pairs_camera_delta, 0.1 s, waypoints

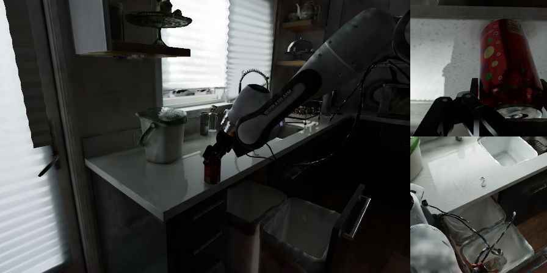R 26 96 892, -40 71 58, -68 20 -71, 66. Camera 427, 1 -96 -28

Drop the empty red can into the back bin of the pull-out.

position x=+7 y=-28 z=-16 rotation rx=+0.0 ry=-0.1 rz=-0.1 grip=-1
